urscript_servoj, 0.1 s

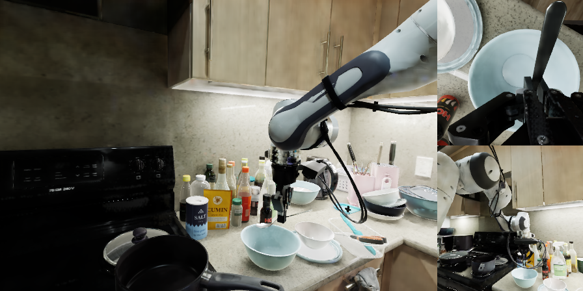R joints -6 19 8 -106 -3 125 -24, 631 16 158, -1 0 -100, -47 88 0, 9. Camera 175 467 442, 89 -45 -11, -45 -89 3
servoj([-0.0980, 0.3389, 0.1334, -1.8467, -0.0437, 2.1882, -0.4180])
rq_move(230)

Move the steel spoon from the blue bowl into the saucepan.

servoj([-0.0978, 0.3279, 0.1339, -1.8589, -0.0442, 2.1929, -0.4179])
rq_move(255)
